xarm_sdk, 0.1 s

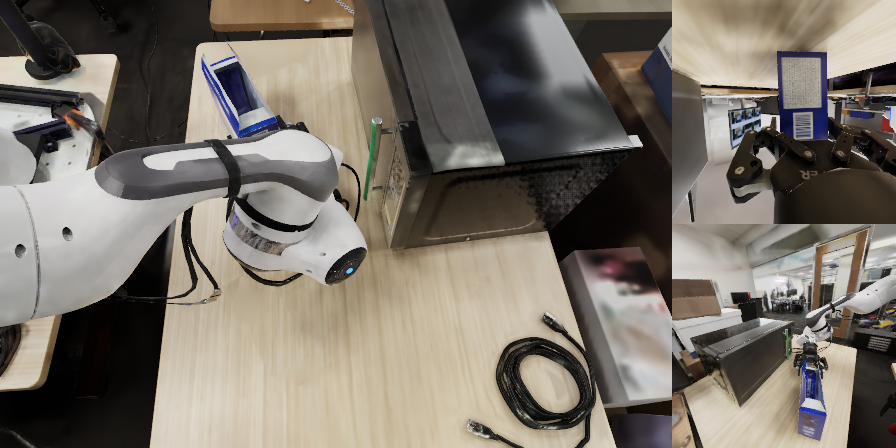R 439 56 102, -41 88 -24, -91 -42 1, 87. Camera 555 -446 705, 3 45 -89, 100 -6 0
arm.set_servo_cartesian([438.7, 55.6, 102.3, 178.7, 76.1, -66.2])
arm.set_gripper_position(847)

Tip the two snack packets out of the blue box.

arm.set_servo_cartesian([438.3, 55.1, 102.0, 178.3, 76.1, -67.0])
arm.set_gripper_position(835)
